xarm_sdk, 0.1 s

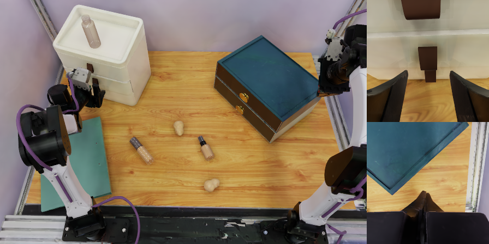R 363 -370 267, 48 -3 -88, -6 -100 0, 0. L 495 376 93, 93 -28 -24, -30 -95 -4, 59. Camera -155 30 960, 51 1 -86, 2 -100 0
right.set_servo_cartesian([362.6, -370.3, 266.8, -179.8, -28.5, -3.8])
right.set_gripper_position(0)
left.set_servo_cartesian([495.3, 375.8, 93.3, -169.4, -76.1, -27.8])
left.set_gripper_position(589)

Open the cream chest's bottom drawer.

right.set_servo_cartesian([362.8, -370.4, 266.9, -179.8, -28.4, -3.8])
left.set_servo_cartesian([488.5, 375.8, 37.6, -180.5, -72.0, -16.8])
left.set_gripper_position(587)
